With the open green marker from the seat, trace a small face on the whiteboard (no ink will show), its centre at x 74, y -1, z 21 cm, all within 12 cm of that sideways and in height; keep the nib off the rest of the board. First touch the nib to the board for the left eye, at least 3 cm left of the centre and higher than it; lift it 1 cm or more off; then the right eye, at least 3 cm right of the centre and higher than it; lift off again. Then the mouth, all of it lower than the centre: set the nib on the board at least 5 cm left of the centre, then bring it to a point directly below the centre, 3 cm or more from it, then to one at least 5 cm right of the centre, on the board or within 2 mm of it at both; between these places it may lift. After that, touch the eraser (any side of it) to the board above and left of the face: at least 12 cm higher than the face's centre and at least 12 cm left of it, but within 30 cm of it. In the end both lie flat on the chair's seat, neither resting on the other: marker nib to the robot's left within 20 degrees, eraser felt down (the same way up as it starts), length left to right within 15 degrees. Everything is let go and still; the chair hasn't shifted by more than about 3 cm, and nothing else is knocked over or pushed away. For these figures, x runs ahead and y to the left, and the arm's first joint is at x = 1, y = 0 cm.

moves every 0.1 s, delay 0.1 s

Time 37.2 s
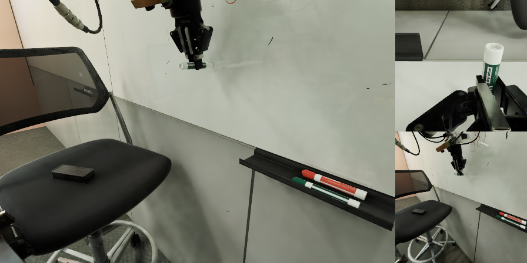C522 R497517399518597515432501574018e420420296

R509500502
R508500505
R508500507
R507500507
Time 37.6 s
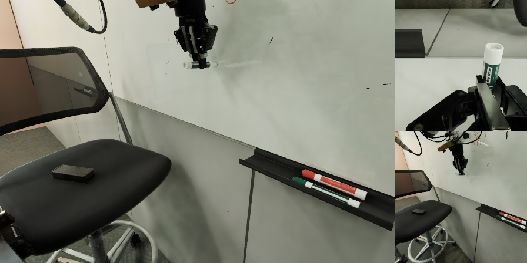C522 R500516400518597515433501574018e421420296

R507500506
R507500505
R507499505
R506499505
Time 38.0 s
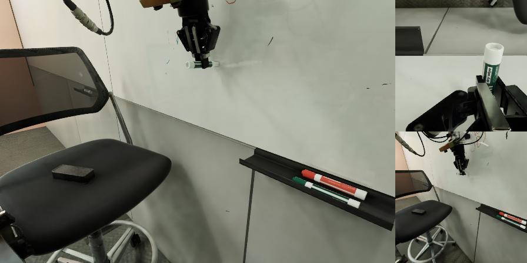C522 R501516401517597515433500574018e423421297

R506499505
R506499505
R506499505
R506499505
R506499505
R506499505
R506499505
R506499505
R506499505
R506499505
R506499505
R506499505
R495499495
R484499484
R481499481
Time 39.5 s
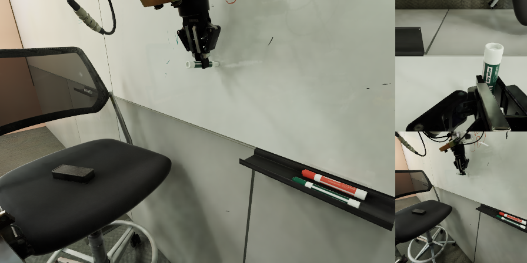C522 R501516401517597515432500574018e423421297

R470506487
R460513494
R460515499
R459520507
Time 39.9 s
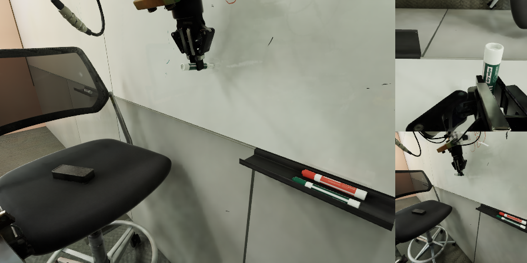C522 R496518401517597516431500572018e421420297

R461522512
R463524516
R473520511
R475522515
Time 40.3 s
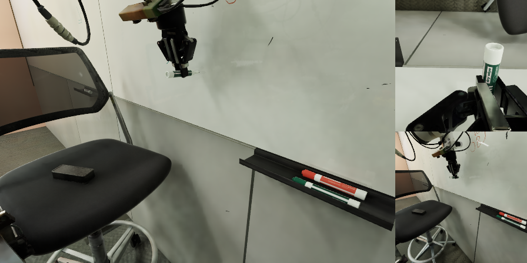C522 R486523407517597516431500572018e420421299

R477523517
R476523521
R480518518
R490513519
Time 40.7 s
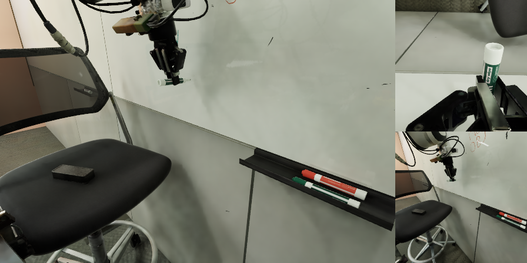C522 R480530413517597516431500572018e422422302

R500509518
R505506518
R505505513
R505503510
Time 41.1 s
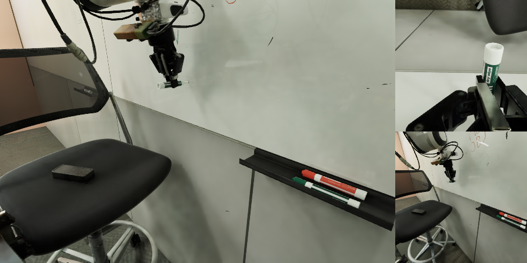C522 R479532419517597517431500572018e425425306

R504501507
R504500505
R504499503
R503499502
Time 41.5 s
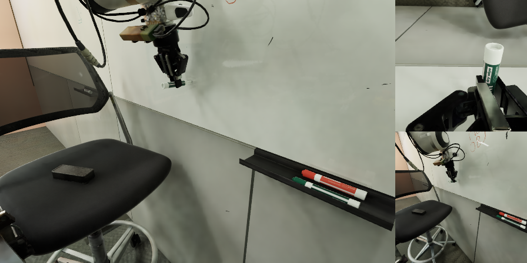C522 R482533422517597518431499572018e427427308

R505498503
R506498504
R506498504
R506499504
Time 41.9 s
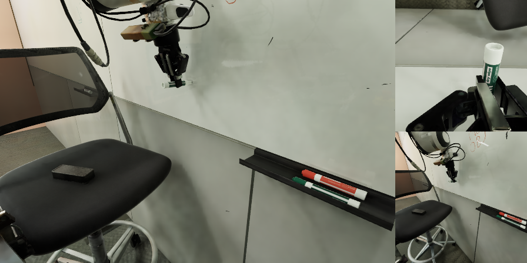C522 R482532422516597516431500572018e427428309

R506499504
R506499504
R506499504
R506499504
R506499504
R506499504
R506499504
R506499504
R506499504
R506499504
R506499504
R495498494
R484498484
R490504471
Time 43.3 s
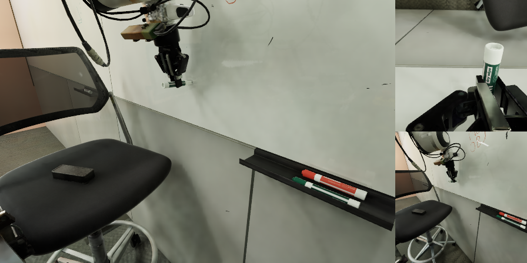C522 R482533422516597515431500572018e427428309

R497509458
R499507460
R509509458
R513509461
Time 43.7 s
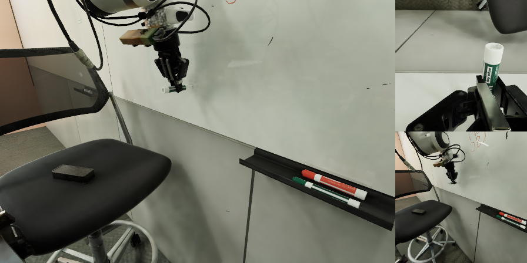C522 R483536417517597516432500573018e427426307

R514509464
R514507473
R511504481
R507502489
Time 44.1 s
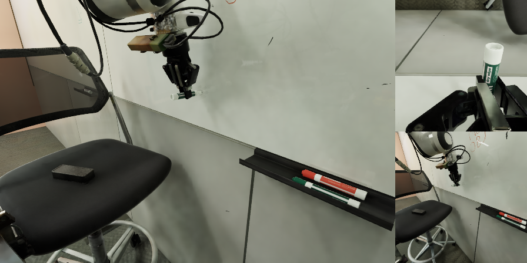C522 R490539410518597515432501573018e428426305

R503501496
R502500500
R502499503
R503499504
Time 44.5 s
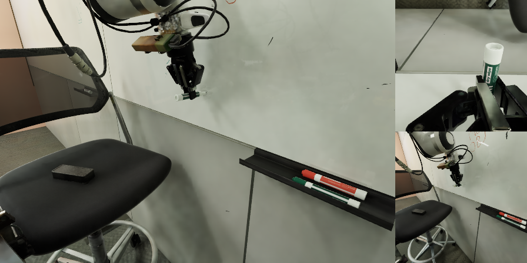C522 R493538409519597515432502573017e429426305

R504500504
R504500504
R505498505
R504498505
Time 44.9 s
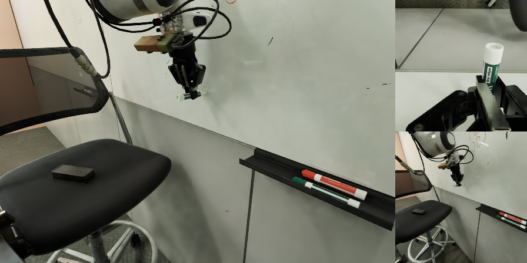C522 R494539410518597515432502573018e429427305

R504497506
R504497506
R504497506
R504497506
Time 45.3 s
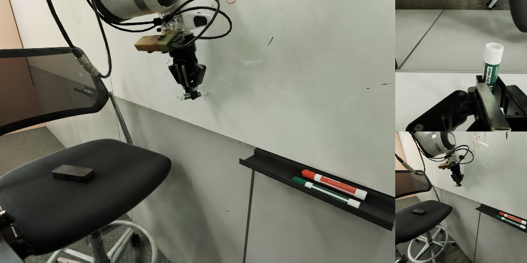C522 R494539410518597514432502573017e430427305

R504497506
R504497506
R504497506
R504497506
R504497506
R504497506
R504497506
R504497506
R493497495
R483497485
R489493473
R496489460
R509485452
R516483452
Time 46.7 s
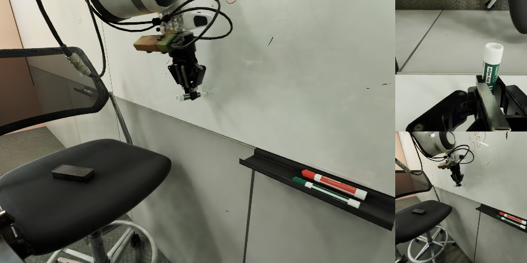C522 R494538407517597516432500573017e429426304

R515485458
R512489471
R508492481
R504495488
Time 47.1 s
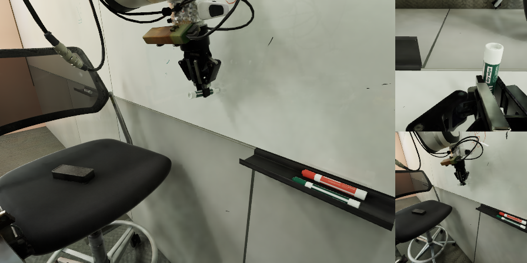C522 R503534398518597516432501573017e428424299

R502495494
R502495498
R501496501
R502498502
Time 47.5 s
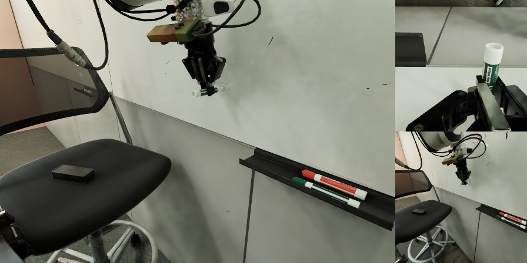C522 R505533397519597516432501573017e428424299

R503498503
R505498505
R505497507
R505497507
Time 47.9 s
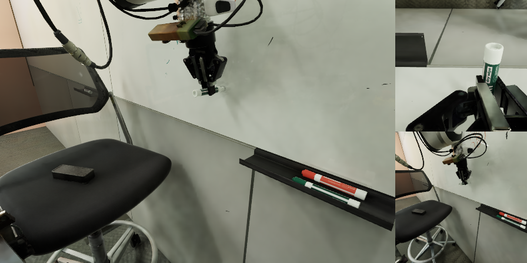C522 R505533397518597515432502573017e429424299

R505498507
R505498507
R505498507
R505498507
R505498507
R505498507
R505498507
R505498507
R505498507
R505498507
R505498507
R505497507
R494497497
R484497487
R471501482503496500490
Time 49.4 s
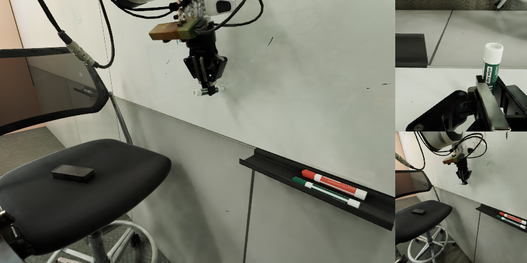C522 R505533397517597514432502573017e428424299

R458505476503493500490
R449508470502491500490
R446513476501487500490
R447518484500482500490
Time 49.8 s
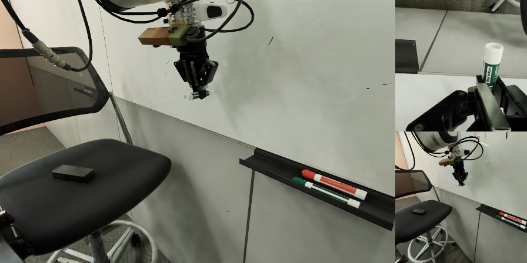C522 R498536396516597518427499568017e425422298

R459515488500485499490
R462518494501483499490
R463521498501480499490
R470516497501484500490
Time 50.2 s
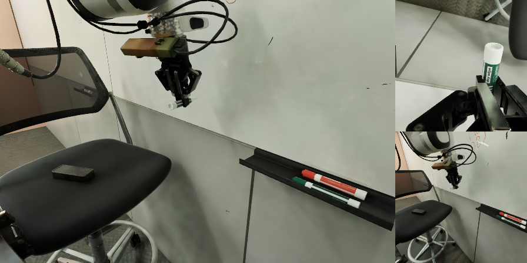C522 R487541396513597520416500554017e423421297

R468520500501483500490
R467523504501480500490
R463527507501476501490
R460530508501475501490
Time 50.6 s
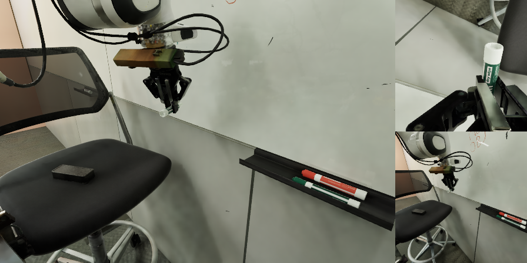C522 R478547399509597522407501536017e424422299

R460531509501474501490
R462530508502474501490
R463530508502474500490
R463529508501474500490
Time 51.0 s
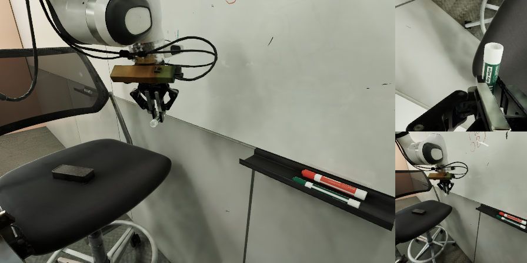C522 R468555404502597524400499510017e428425303

R464529508501474500490
R465528509501473500490
R465527512501473500490
R466527514502473500490
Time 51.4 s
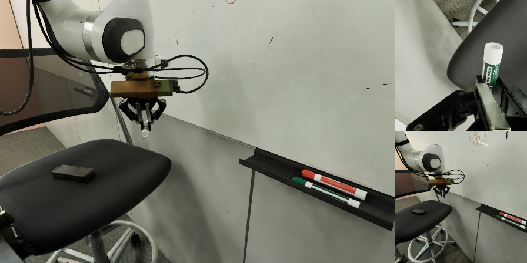C522 R457564407495597523401499483017e432429306

R466528515502473500490
R465529516502473500490
R464529517502473500490
R463529518502473500490
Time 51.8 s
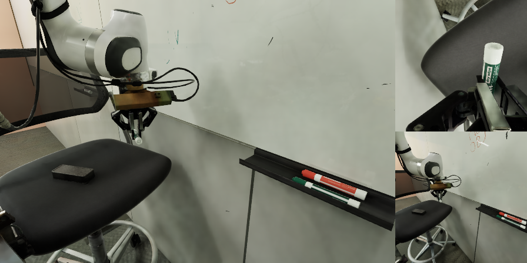C522 R447572411488597521410499457017e438435311

R462530518501473500490
R462530518501473500490
R472522513500480500490
R475525510500483500490
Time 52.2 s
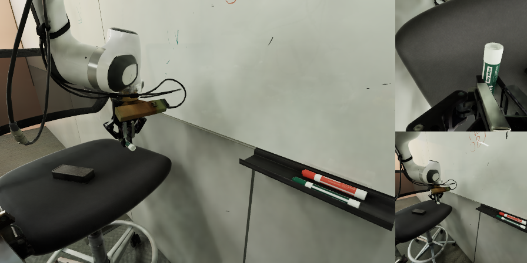C522 R437581417483597519424500435017e441443318

R477529509500483500490
R479530507499484500490
R483534505499487500490
R488534503499491499490
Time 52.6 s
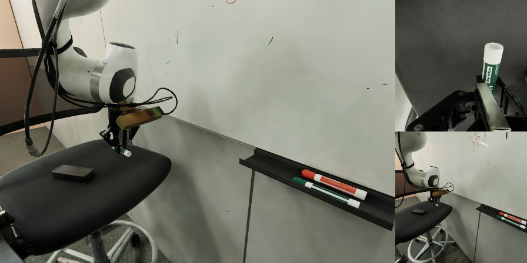C522 R430590420480596517436500424017e444451323

R493531501499494499490
R495526501500496499490
R496517501501497499490
R497513501501498499490
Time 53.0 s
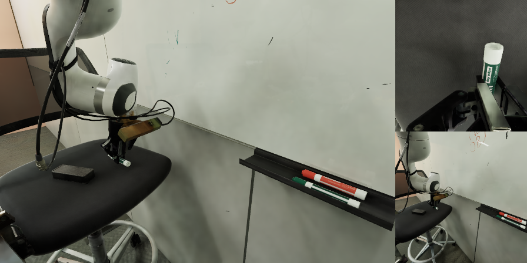C522 R428599421478597514440498420017e445458328

R498510501
R498508500
R498508500
R497508500
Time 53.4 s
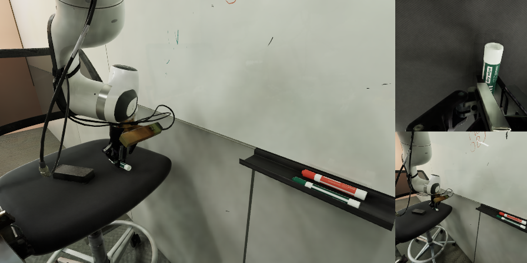C522 R428603421478597514440498420017e445461329

R497508500
R497507500
R497504500502498499523
R497502499502498499523
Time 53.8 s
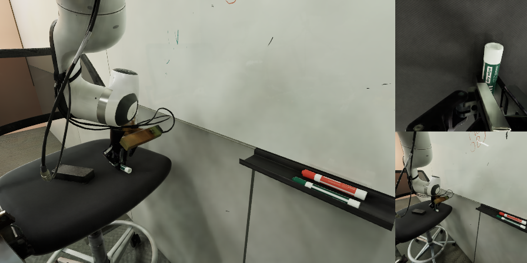C522 R428606421478597514441498420017e445463330

R497502499502499499523
R497502498501499499514
R498502498
R498502498
